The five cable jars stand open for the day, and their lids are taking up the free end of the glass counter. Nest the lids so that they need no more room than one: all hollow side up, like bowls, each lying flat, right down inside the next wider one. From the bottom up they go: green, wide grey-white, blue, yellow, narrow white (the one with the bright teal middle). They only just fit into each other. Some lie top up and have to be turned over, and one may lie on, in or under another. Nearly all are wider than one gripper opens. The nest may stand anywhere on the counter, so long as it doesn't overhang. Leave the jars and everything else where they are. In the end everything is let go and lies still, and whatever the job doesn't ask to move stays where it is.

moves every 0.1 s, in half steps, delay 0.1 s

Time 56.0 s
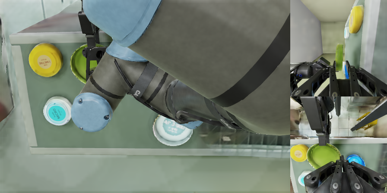C614 R458724177500600500600500504001 L443726188504500400501600500037

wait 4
L500498500500500500528
L500498500500500500528
L500498500500500500528
L500498500500500500521
L500498500500500500508
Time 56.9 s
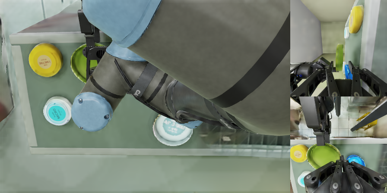C614 R458724177500600501600500504001 L443726188504500400501600500060

hold
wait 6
R498496499 L499500506500500500510
R498496499 L499500515500500500510
R500494500 L500500520500500500510
R500494500 L500500518
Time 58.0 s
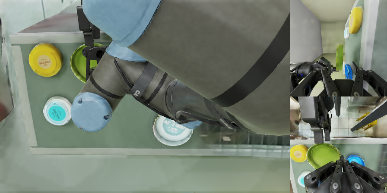C614 R458724177500600501600500504001 L442725189504500400501600500074

R500494500 L499500515
R500496500 L499500515
R500494500 L500502513
R500494500 L501502512
R500496500 L501502512
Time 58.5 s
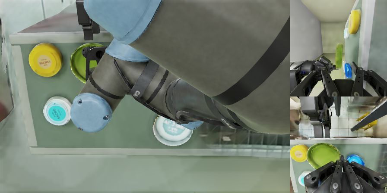C614 R458723177500600501600500504001 L442725193504500400501600500074

R500498500 L499504511
R500496500 L499504511
L500504509
L500504509
L500504509
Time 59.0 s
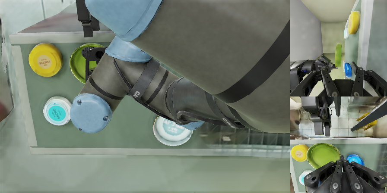C614 R458723177500600500600500504001 L442725195504500400501600500074

L498504508
R500498500 L498504508
L499504506
L501504507
R500498500 L501504507
